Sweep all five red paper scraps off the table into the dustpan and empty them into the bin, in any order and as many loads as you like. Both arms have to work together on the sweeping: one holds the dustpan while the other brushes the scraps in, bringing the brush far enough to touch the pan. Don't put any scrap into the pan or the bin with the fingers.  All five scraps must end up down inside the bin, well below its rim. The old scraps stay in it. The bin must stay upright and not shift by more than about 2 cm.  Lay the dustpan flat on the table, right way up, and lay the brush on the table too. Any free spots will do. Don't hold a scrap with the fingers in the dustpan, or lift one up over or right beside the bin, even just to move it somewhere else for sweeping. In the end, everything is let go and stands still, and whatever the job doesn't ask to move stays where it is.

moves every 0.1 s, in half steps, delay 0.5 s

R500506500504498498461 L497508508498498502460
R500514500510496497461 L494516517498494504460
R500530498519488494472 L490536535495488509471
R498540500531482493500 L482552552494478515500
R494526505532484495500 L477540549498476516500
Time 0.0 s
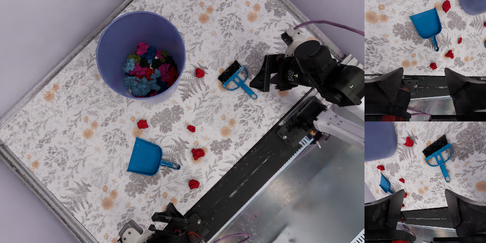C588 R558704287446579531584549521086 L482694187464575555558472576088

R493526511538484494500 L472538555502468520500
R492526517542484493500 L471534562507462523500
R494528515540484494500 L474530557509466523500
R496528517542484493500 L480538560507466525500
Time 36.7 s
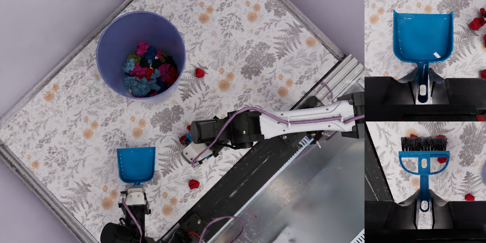C588 R521715242475594477432500573018 L461721202490559580600506508021

R485486435507482493490 L533534470506494483490
R475482420508478495490 L530536461506490483490
R484486431506482495490 L529532471506494485490
R493490440506482495490 L532530478506496485490
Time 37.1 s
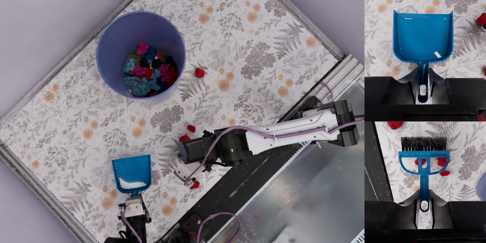C588 R515715232479595476425500566018 L460722194482557580598507517021

R499488454506484495490 L537532486508498483490
R493484453506484497490 L532530484508496485490
R495486450504484500490 L531530489508498485490
R501488456506484497490 L534528494508500485490
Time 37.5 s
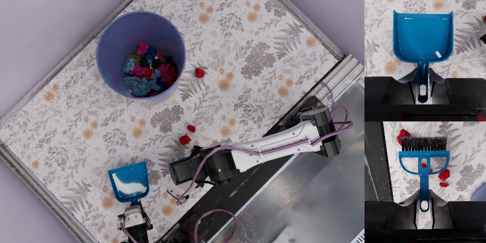C588 R510715222483596477419500559018 L459723187474556579596508526021

R504488465506486497490 L532528500510502483490
R506486477504490498490 L533526504510504485490
R508488481504490500490 L531524507510504485490
R510488481504490500490 L531524507510504485490
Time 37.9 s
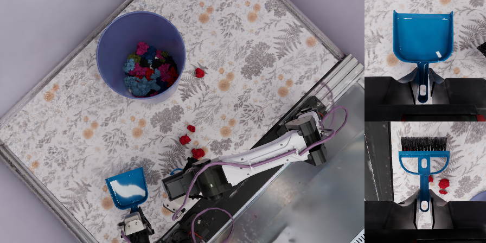C588 R507715215485596477416500554018 L459724183469555577594508533021

R505486475504490500490 L529524507510502485490
R503488470502488500490 L529524507510502485490
R505488471502490500490 L529524507510502485490
R510488481504490500490 L529522509510504485490
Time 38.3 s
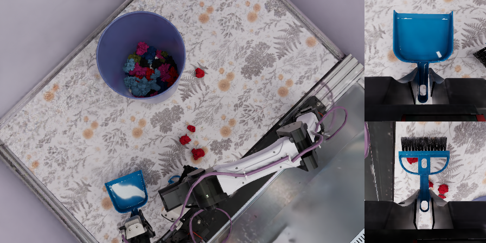C588 R505716211487597477414500550018 L459724180466555576593508535021

R512486485502492500490 L527522511510506485490
R511484489502494500490 L528522515510506485490
R511484489 L528522515510506485490
R509484491 L526520515510506485490
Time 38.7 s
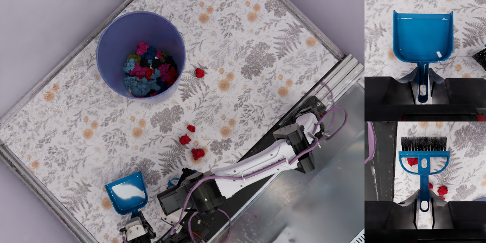C588 R504716208488597477413500548018 L460725179465555576592508537021

R509486489 L528522515510506483490
R509488491 L524518514508506485490
R507494493 L515510510507504491490
R506498499 L509504507504502496490
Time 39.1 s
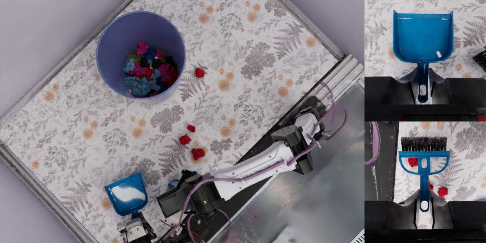C588 R504716207488597478412500547018 L460725179464555576592508538021

L504502504
hold
hold
hold
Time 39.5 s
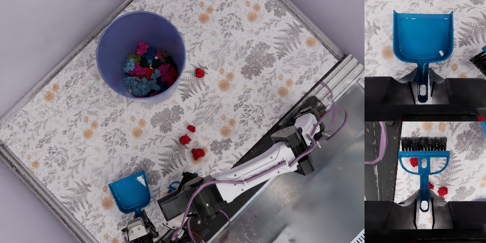C588 R505714206489597478411500546018 L462727180468554578593503537021

R498506502
R498512500
R500528502
R503542506
R508544517
R509526525497500508490
R511498541494500515490
R514476551492502517490
